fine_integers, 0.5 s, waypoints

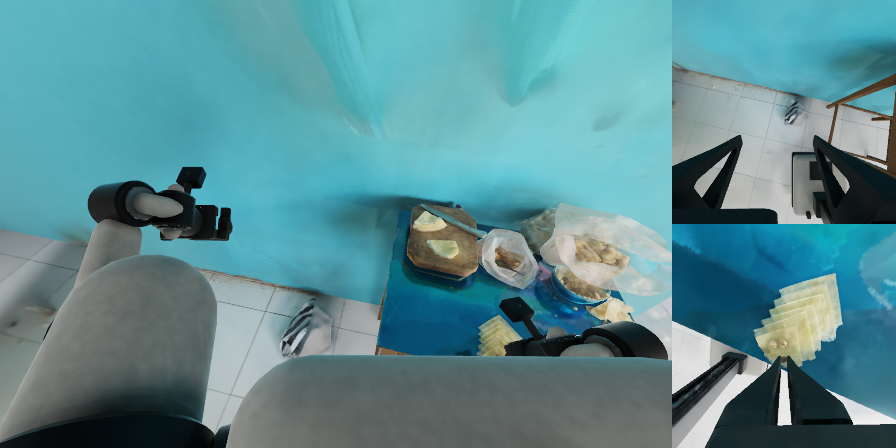R 258 -305 37, 24 6 -97, 21 -98 0, 7. L 480 345 198, 58 1 -82, 1 -100 0, 89. Base. Camera 63 61 645, 70 0 -72, 1 -100 0
25784,-30482,3676,-30698,-3303,-3910,734,48039,34497,19784,-29870,-132,-9509,8917,0,0,0

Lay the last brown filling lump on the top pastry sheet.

25702,-30747,2372,-30719,-3272,-3819,603,48042,34493,19795,-29873,-132,-9512,8916,-29,0,4
